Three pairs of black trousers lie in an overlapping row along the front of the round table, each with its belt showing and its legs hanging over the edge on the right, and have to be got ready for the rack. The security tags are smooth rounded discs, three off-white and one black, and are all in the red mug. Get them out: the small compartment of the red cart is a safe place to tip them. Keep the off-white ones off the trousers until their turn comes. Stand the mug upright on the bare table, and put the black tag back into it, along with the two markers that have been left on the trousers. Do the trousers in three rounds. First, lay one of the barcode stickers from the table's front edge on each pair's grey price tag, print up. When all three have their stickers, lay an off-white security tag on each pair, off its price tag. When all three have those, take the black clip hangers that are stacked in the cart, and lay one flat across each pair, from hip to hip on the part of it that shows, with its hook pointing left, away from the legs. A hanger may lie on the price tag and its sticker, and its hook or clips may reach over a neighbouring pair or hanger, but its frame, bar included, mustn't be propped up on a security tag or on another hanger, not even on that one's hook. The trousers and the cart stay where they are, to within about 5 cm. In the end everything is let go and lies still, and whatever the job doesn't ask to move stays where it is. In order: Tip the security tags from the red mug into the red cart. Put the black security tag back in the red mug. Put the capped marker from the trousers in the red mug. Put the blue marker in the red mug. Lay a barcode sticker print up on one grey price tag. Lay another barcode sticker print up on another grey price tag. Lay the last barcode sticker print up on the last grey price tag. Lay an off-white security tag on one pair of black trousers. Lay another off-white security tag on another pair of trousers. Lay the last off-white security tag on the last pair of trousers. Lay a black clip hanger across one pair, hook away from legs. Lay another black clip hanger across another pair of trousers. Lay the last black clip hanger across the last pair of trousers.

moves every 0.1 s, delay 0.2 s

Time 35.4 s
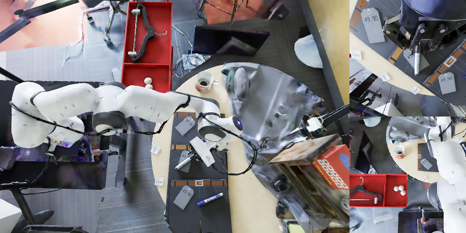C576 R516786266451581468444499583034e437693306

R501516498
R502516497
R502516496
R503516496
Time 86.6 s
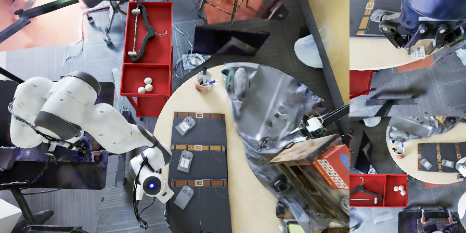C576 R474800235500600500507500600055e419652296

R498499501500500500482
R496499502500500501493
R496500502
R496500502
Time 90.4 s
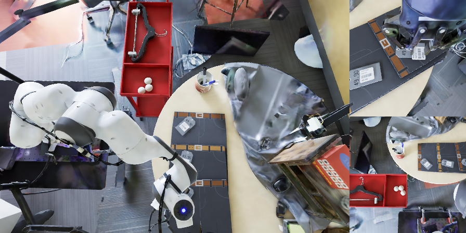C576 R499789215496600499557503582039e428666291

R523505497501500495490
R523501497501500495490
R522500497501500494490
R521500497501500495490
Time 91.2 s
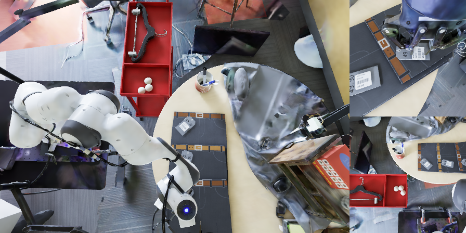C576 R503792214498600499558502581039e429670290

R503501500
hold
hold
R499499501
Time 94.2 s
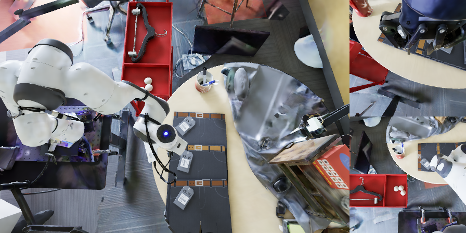C576 R483784289498600501467499594055e404638315

R473500579499466497500
R473502579499466497500
R475503578499467498500
R476505577499467498500
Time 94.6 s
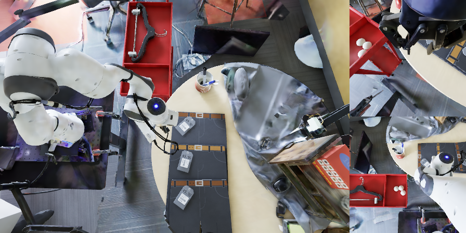C576 R474785315498600501436498577055e397635320

R478507577499467497500
R479509577499467497500
R480511577499467497500
R481514577499467498500
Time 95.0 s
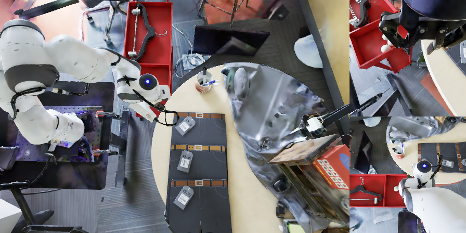C576 R466788338498600501417498555055e394634325

R485517571499469498500
R490519566499472498500
R500515543499481497500
R508511524499489497500
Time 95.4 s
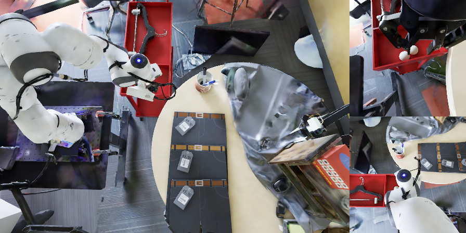C576 R456791364498600501402498522055e392636332

R513507508499495497500
R515505503499498498500
R514503502
R514503502
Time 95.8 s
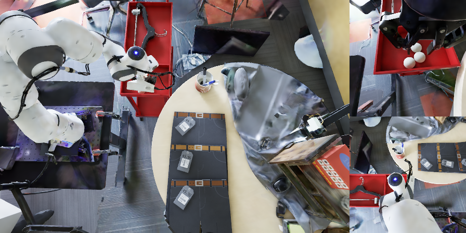C576 R454793369498600501401498514055e393638335

R512503501
R508503500
R504502500
hold
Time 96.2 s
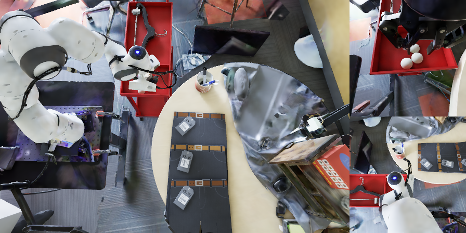C576 R457793370500600500401500512055e394639336

hold
hold
hold
hold
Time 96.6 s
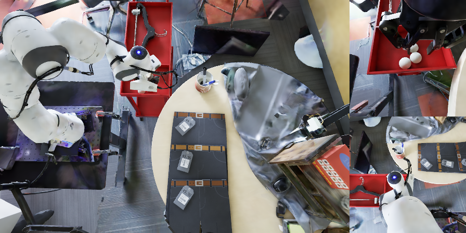C576 R458794370500600500401500513055e394639336

hold
hold
hold
hold
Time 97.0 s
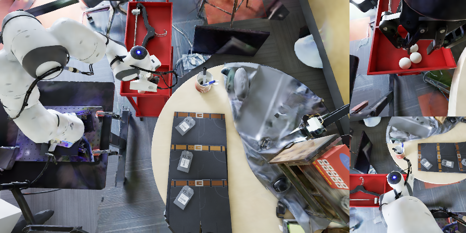C576 R458794370500600500401500513055e394639337

hold
R496502515
R494505527
R493507532
R495516527
R498523517
R501527510
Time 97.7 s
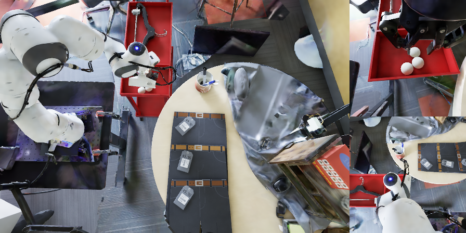C576 R456794377501600501401501513055e394640339

R503527506
R502523506
R502518506
R502516506
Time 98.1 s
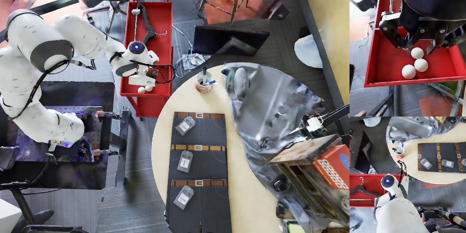C576 R455800378501600499401501512055e396644342

R502514505
R502515504
R502515504
R502513504
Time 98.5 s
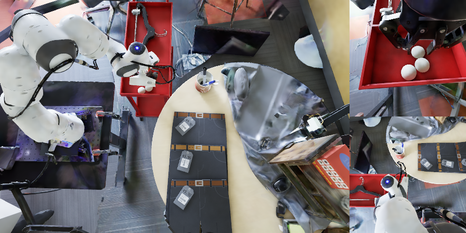C576 R455803379501600499401501512055e397646344

R502511504
R501508504
R501506503
R501505503
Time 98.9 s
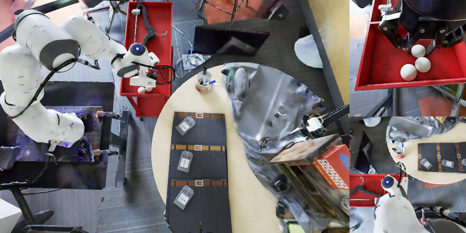C576 R456805379501600499401501512055e398647345

R501505503
R501505502
R501504502501500500465
R501503501500499500465
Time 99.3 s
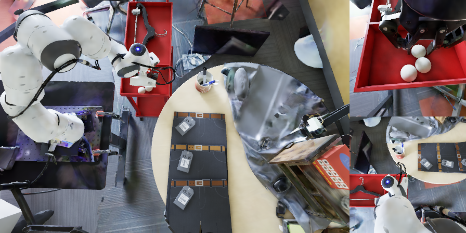C576 R456806380500600500401500513055e399648345

R500501501500499500468
R500500500500499500477
R499500500500499500477
R499500500500499500477
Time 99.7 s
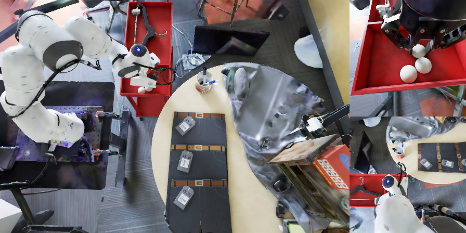C576 R456806380500600500401500514043e399649345

hold
hold
hold
hold
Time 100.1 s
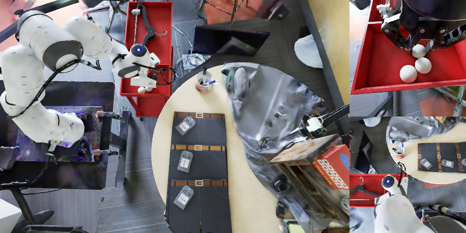C576 R456806380500600500401500513043e399648345

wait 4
R500483499
R500466499
R508453485500505500490
R515445469499510500490
R524449446498517499490
R529457431498522499490
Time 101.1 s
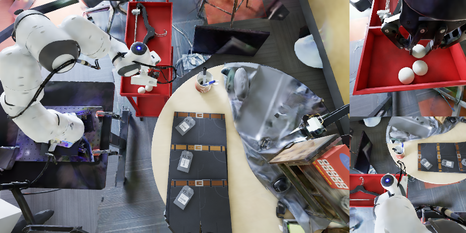C576 R459801380502600501401501514043e398646343

R532466423498526499490
R533471421499527499490
R534474422500528499490
R534476424501528499490
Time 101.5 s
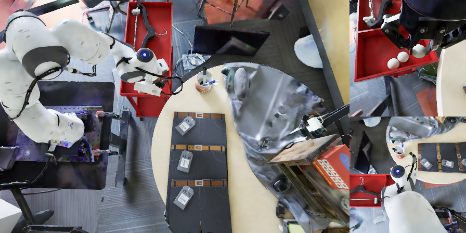C576 R472790358505600499407506537043e396640335

R534477426501529500490
R536478428501529500490
R539479429502529499490
R541481430502528498490
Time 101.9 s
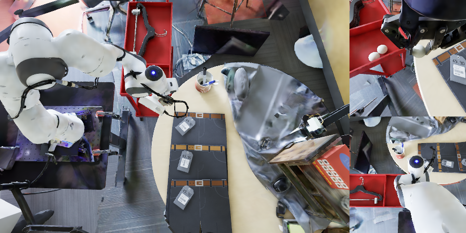C576 R484785334508600497421508560043e399638328

R542484429502528498490
R544488428502529499490
R546492428502529499490
R548494427502529499490e529518481
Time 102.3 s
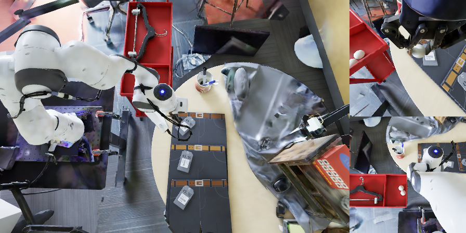C576 R497779312511599497440509580043e403639322

R548496427501529499490e532522480
R549497426502529499490
R549499427503528498490
R550500427503528498490
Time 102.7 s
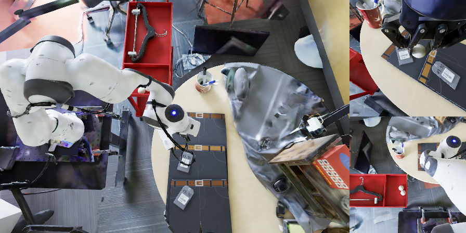C576 R510777290514599495465510593043e410644316

R551502427503528498490
R552503426503529498490
R551504426503528498490
R551505427503527498490
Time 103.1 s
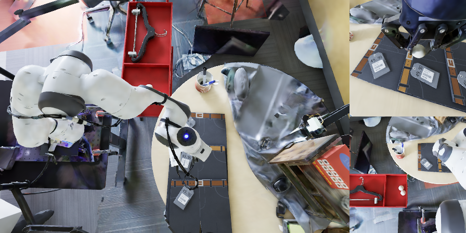C576 R521777270516599495488507599043e418651310

R547505433503525498490
R543505439502522499490
R540505444502521499490
R538505447502520499490
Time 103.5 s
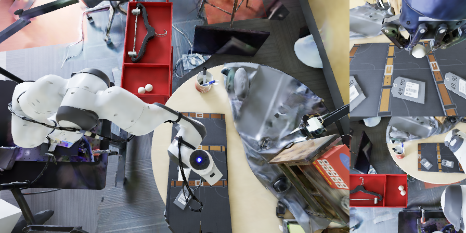C576 R535778248519598494516503599043e427664301

R536512452502517499490
R534519456501515499490
R529527467501511500490
R525534477500507501490
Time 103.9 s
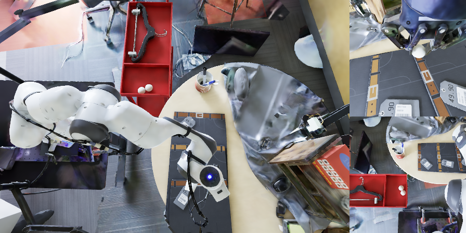C576 R544780234520598493532500595043e432677293

R518531486500504501490
R513525491500503501490
R509513493
R505502494501503501490
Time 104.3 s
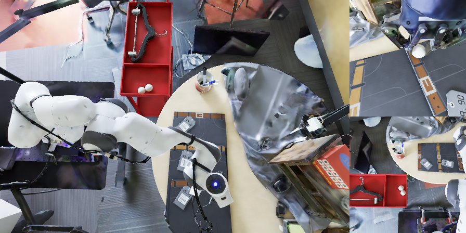C576 R549791230520598492536500593043e435690288

R503496494501503501490
R501496494501503501490
R499496494501503501490
R499496494501503501490
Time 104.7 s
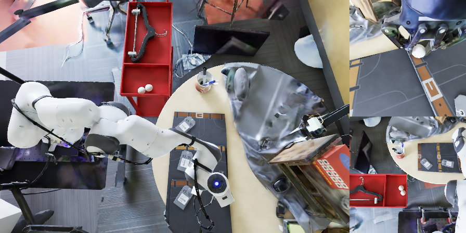C576 R551792230520598492536500593043e435694286

R498497494
R499498495
R499499497
hold
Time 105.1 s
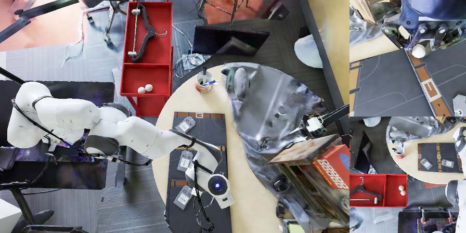C576 R551791228520598493538499593043e435695285

hold
hold
hold
hold
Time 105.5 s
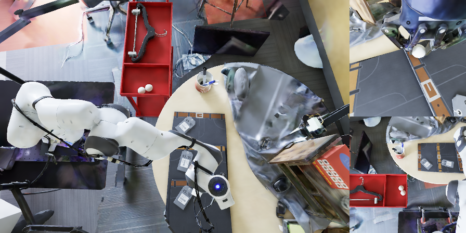C576 R551791228520598493538499592043e435695285

hold
hold
hold
hold
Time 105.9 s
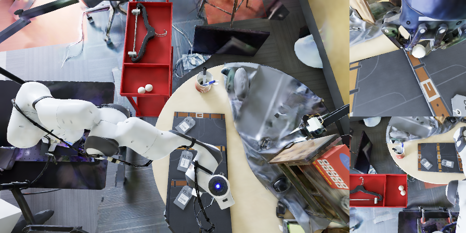C576 R551792228519598492538500593043e435695285

R500500501500500500514
R500499501500500500513
R500499501500500500513
R500499501500500500506
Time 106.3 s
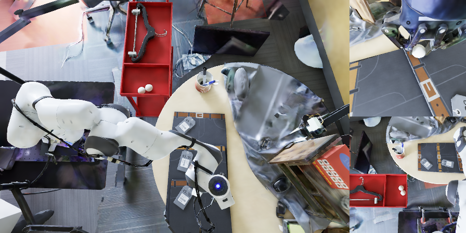C576 R551792228519598492538500593050e435695285

R498483504
R496467506499499501500
R482464526499493502500
R465467545499489504500
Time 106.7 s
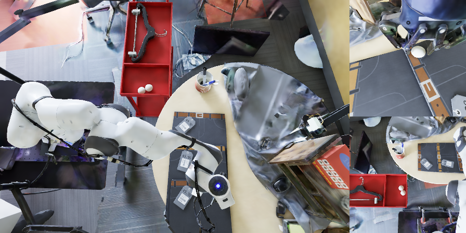C576 R552789228520598492537500593056e435692286

R448477563498484505500
R437484573498481506500
R428490576498480506500
R423492575498480506500
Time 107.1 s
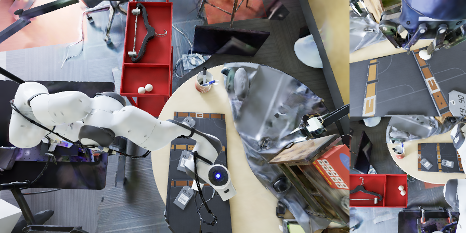C576 R547782243519598492526503597056e433678295

R422492572498480505500
R422492571499479505500
R424493570499479505500
R426493569499479504500
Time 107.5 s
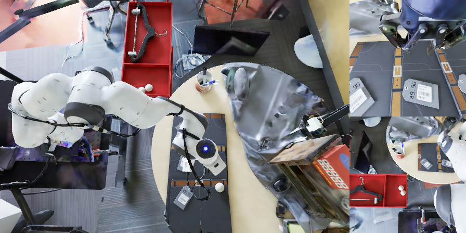C576 R532781267514599493506506600056e425662309

R429495569500479503500
R430496569500479503500e456454512
R432497567500479503500
R433497566500479502500
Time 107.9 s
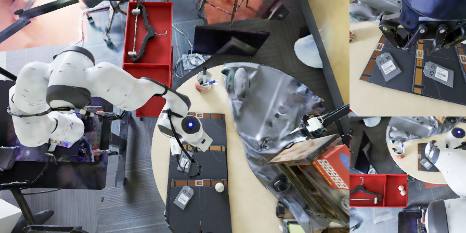C576 R515782290510599494485507599056e416650317

R435498565500479502500
R436500565501479502500
R437502565501479502500
R439503563501480502500
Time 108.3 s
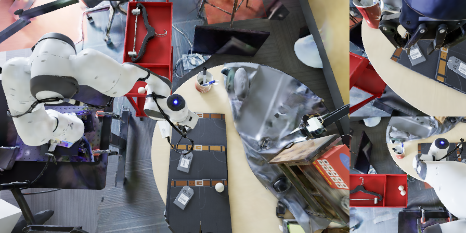C576 R499783313507600496465507593056e407643322

R440504562501480502500
R442505561501480502500
R443507560501480501500
R444508560501480501500
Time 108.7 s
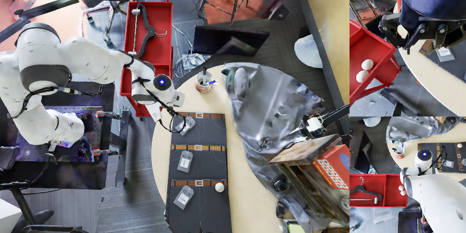C576 R483787335504600497446504584056e400639328

R445510559501480501500
R446512559501480502500
R452511553501482501500
R458511547501483501500
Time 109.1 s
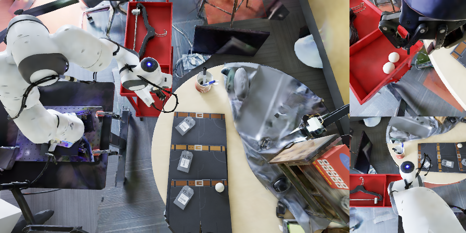C576 R467791358501600499430502571056e396639333

R474508526501489500500
R488506508500494499500
R498504494500497499500
R501503489
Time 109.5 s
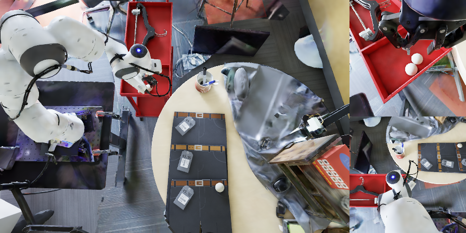C576 R457793372499600500421499562056e393639337

R502502489
R502502490
R501502491
R500501494
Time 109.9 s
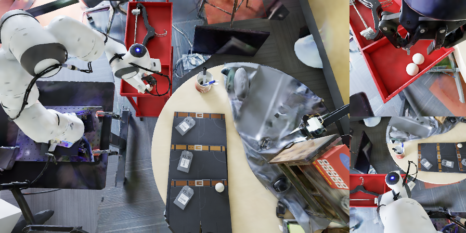C576 R457793371500600500421500561056e393639337

R500500497
hold
hold
hold
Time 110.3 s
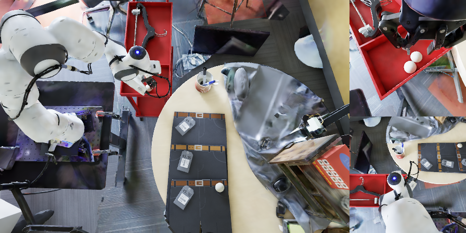C576 R457794369500600499420500560056e393639337

hold
hold
hold
hold
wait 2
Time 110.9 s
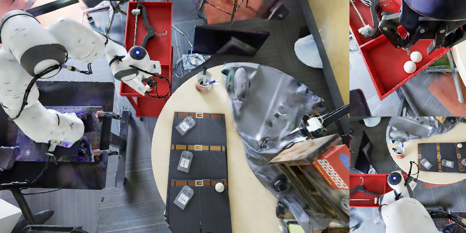C576 R457794369500600500420500560056e393639337

hold
R499509501500504500500
R499517502500507500500
R499524502500508500500
R499522502499506500500
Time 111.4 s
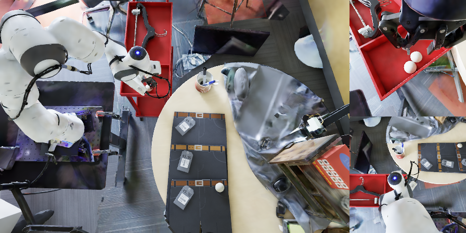C576 R457794369500600500422500562056e394640338

R500522503499506500500
R501520505500507500500
R502519506500507500500
R502519506500507500500
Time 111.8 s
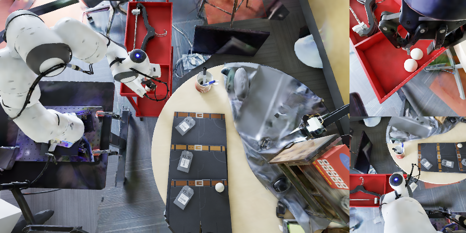C576 R457799368500600500425500566056e395642340

R503517505500506500500
R503516505500505500500
R503516505500504500500
R502516505500503500500
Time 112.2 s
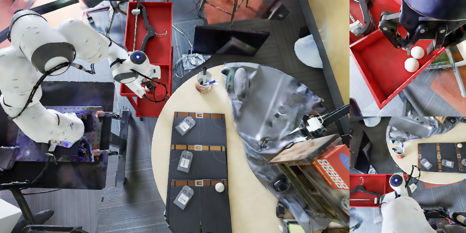C576 R457802368500600500427500568056e397644341

R502514505
R502512505
R502509504500503500500
R502508504501503501500
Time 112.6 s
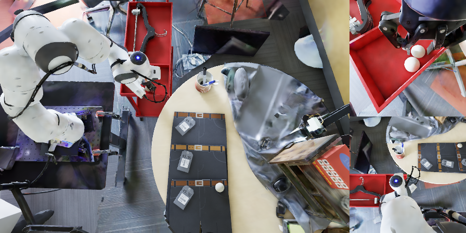C576 R457804368501600499427501569056e398645342

R502507504501503501500
R502507504
R502506503500502500464
R502505502500501500464
